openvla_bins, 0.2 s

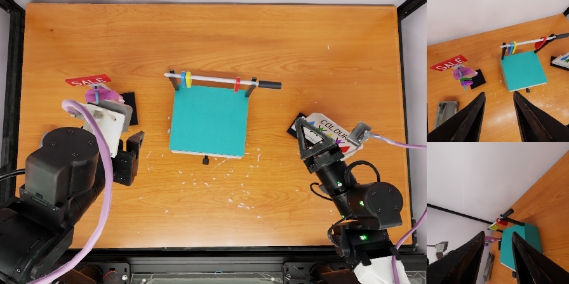R 178 -33 530, -47 -86 21, 40 1 92, 40. L -157 -14 483, 19 -53 83, 96 29 -4, 43. Camera 755, 2 -8 -100

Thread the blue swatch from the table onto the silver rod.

140 148 115 126 172 103 116 128 129 128 128 128 128 127
